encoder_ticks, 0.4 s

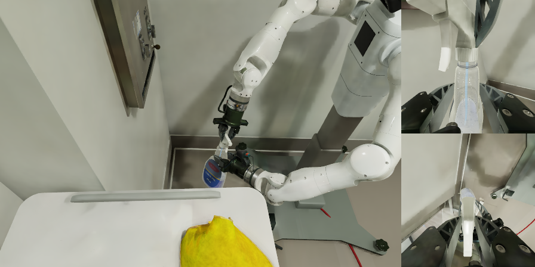R joints 8 -98 -42 -57 -117 -20 -33, 518 153 -208, 22 31 -92, -92 -24 -30, 19. L joints 62 -46 -26 -53 -33 -39 -17, 539 171 -293, 68 -68 -26, -73 -60 -35, 40. Camera 598 825 651, 2 -63 -77, -100 -4 0
2133,937,1567,1396,721,1819,1677,19,2751,1520,1757,1449,1676,1606,1855,40

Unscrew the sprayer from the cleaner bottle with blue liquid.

2204,869,1427,1382,390,2180,1702,0,2750,1517,1757,1455,1675,1598,1851,0
